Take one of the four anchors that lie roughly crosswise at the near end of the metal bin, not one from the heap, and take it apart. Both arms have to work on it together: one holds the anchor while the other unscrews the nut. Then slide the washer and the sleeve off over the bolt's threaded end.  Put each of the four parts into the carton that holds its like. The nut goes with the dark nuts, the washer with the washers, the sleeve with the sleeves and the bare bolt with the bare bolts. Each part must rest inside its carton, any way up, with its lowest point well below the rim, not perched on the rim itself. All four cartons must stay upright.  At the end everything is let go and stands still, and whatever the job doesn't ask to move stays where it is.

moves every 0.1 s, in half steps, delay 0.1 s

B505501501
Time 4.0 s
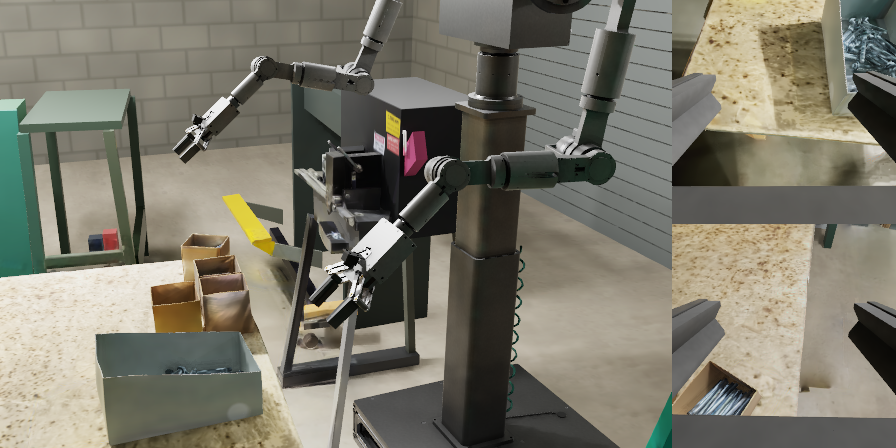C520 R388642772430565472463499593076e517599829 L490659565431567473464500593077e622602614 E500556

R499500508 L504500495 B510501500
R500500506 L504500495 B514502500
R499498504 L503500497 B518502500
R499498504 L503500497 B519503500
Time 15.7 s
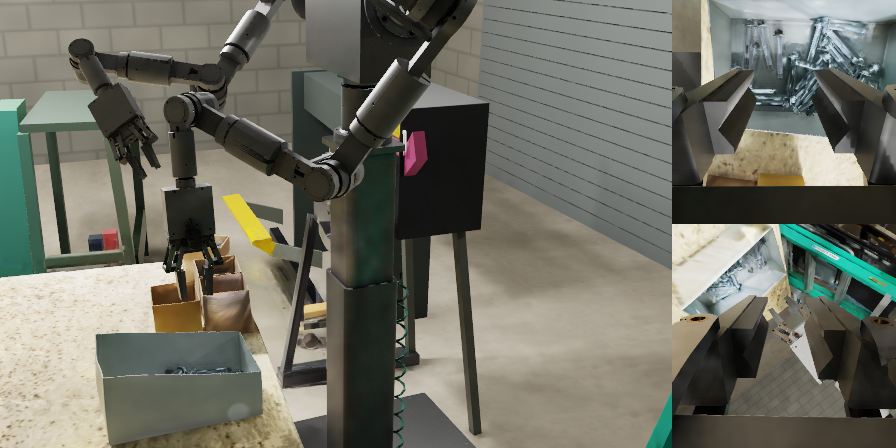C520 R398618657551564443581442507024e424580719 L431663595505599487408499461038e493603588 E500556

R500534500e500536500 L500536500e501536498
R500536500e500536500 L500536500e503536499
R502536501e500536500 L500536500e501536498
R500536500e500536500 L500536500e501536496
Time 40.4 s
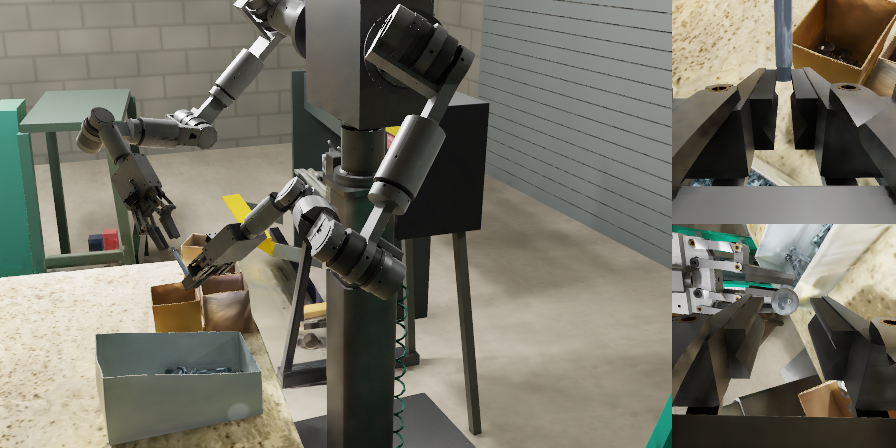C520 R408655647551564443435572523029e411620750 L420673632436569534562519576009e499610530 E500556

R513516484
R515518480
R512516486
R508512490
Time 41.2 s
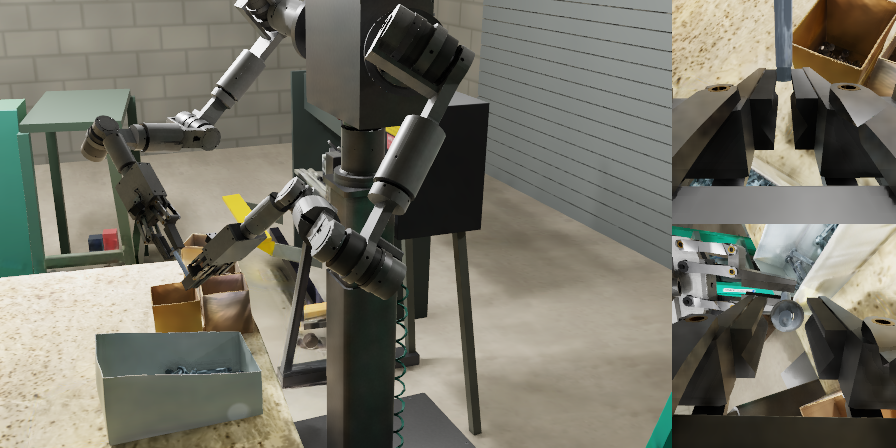C520 R411659642551564443435572523025e413620748 L420673632436569534562519576009e499610530 E500556

R500500500500500500495
R500500500500500500494
R500502500500500500494
R500502500500500500495
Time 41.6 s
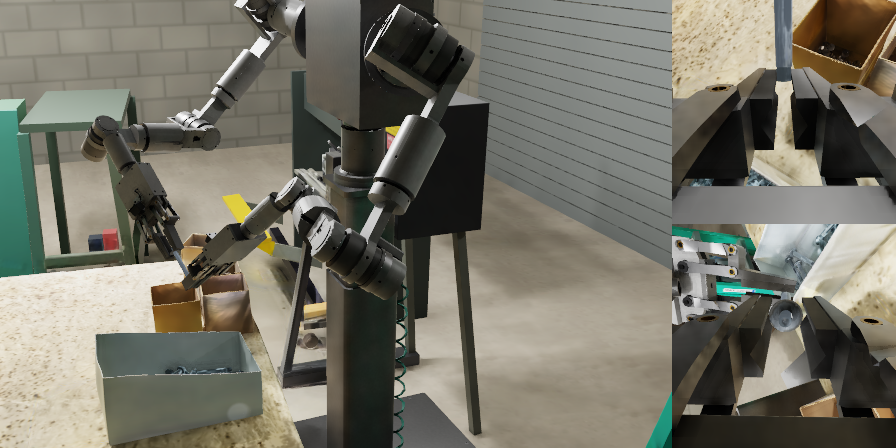C520 R411659642551564443435572523018e413620748 L420673632436569534562519576009e499610530 E500556

R501500498500500500494
R501500498500500500495
R500502500500500500495
R500502500500500500507
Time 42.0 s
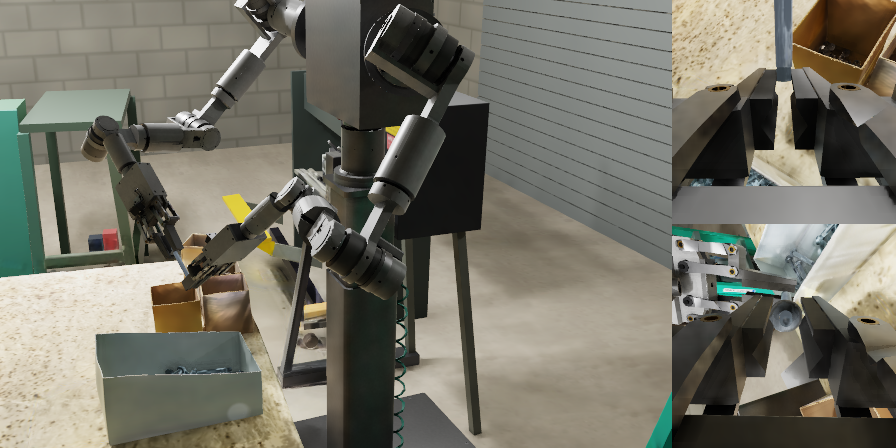C520 R411659642551564443435572523017e413620748 L420673632436569534561519576009e499610530 E500556

hold
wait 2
R497498503
R495494507
R488484514
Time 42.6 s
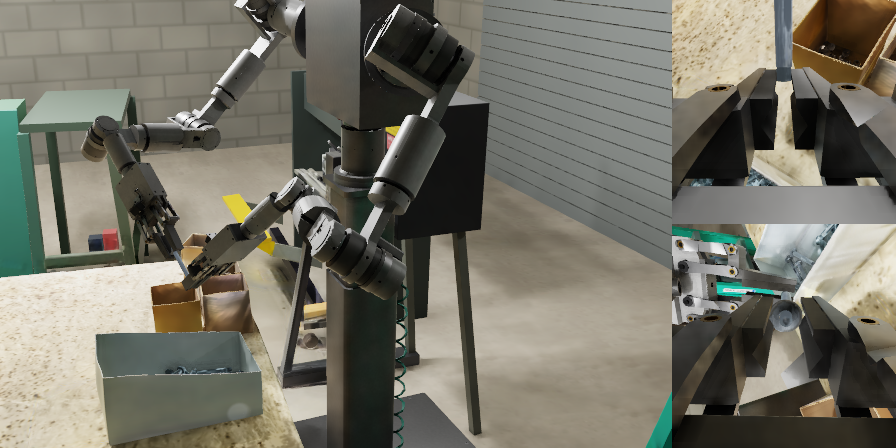C520 R411659642551564443434572523017e413620748 L420673632436569534561519576009e499610530 E500556

R481478520
R493488538510500508500
R507498552517502516500
R532520565532502528500
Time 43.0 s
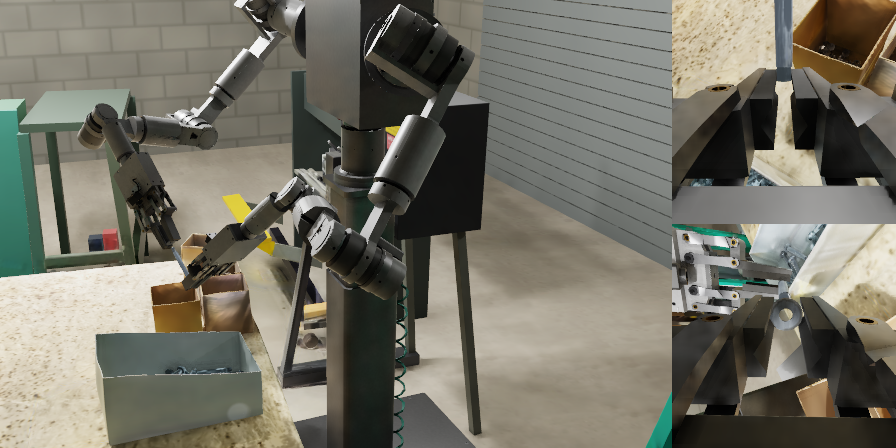C520 R409655649548569446432568526016e412620750 L420673632436569534562519576009e499610530 E500556

R557546577544504535500
R563550579546502540500
R562550581546502540500
R553558567540502535500
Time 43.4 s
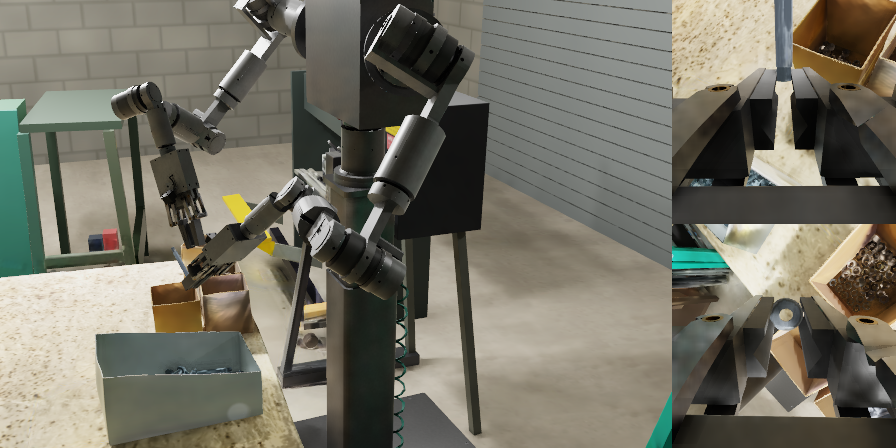C520 R421664666525593472419536547016e417623751 L420673632436569534562519576009e499610530 E500556

R544566552534502529500
R531574536526502521500
R522582526519502516500
R515564517513502512500
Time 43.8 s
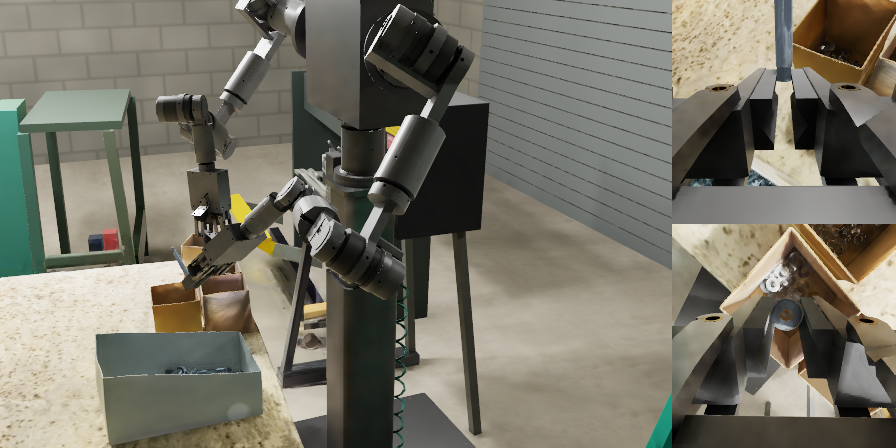C520 R429679676505600494416507553016e424626747 L420673632436569534562519576009e499610530 E500556

R511542511510500508500
R504520506
R502504501
hold
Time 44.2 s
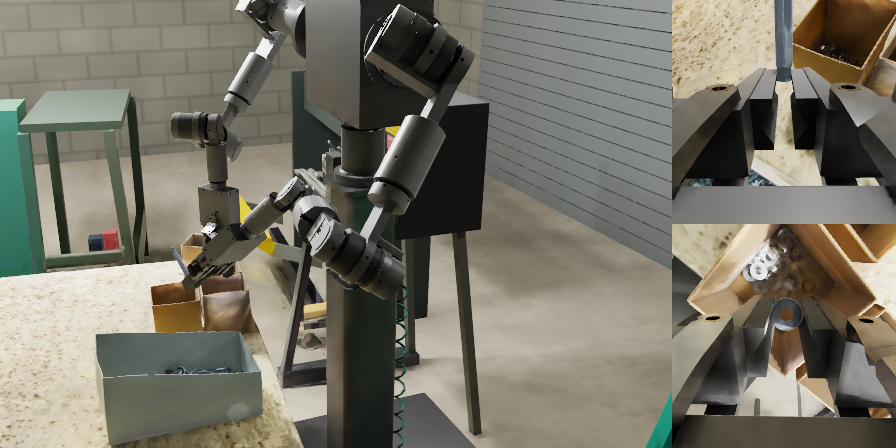C520 R431687679500600501416500554016e428627747 L420673632436569534562519576009e499610530 E500556

hold
R501516498
R503530497500498500500
R506550496498496499500
R507568494501496498500
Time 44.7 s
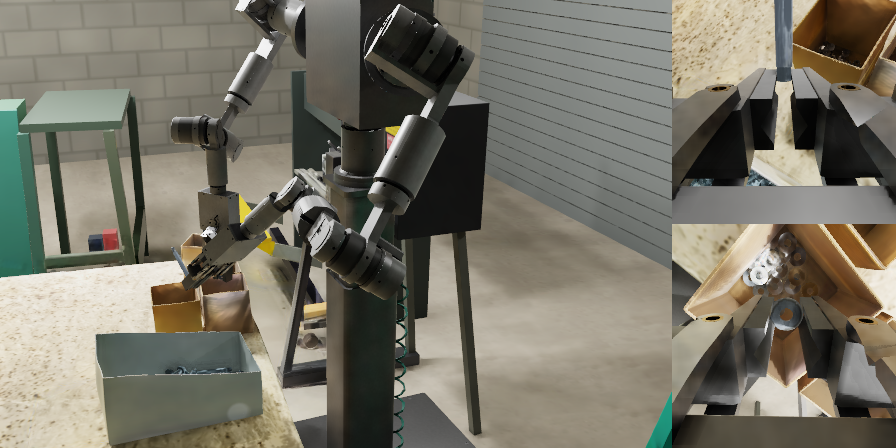C520 R431691677500600500415500553016e429628748 L420673632436569534562519576009e499610530 E500556

R505566498
R502556501
R501542498
R500534500
